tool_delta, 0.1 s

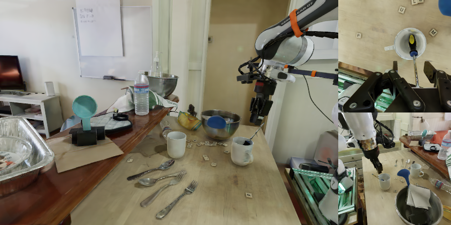R 352 272 717, -18 97 -18, 6 19 98, 52. Camera 458, 1 32 95, 100 -3 0

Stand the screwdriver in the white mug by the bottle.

R473515472497496513501
